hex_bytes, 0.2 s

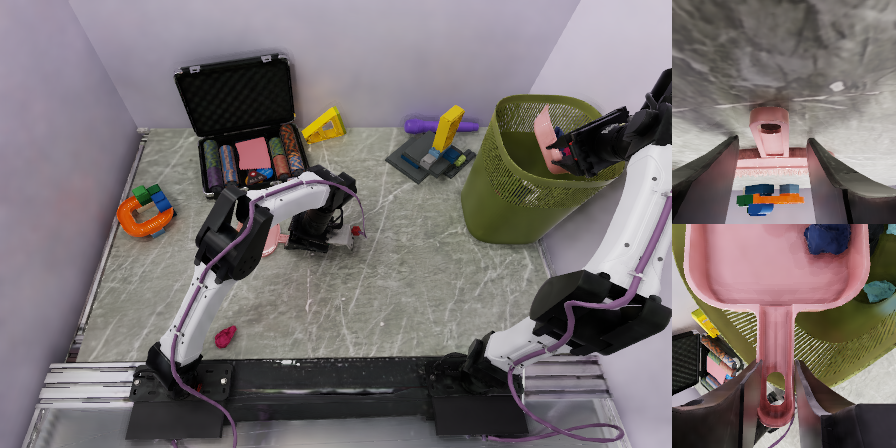R 429 516 477, 7 73 68, 45 59 -67, 26. L -94 845 467, -26 96 2, -12 -2 -99, 52. Camera 858, 2 86 52, 100 -2 0

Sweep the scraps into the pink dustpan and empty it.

7FF8057F4855815C55FFF7948076D27F37F87FE68C
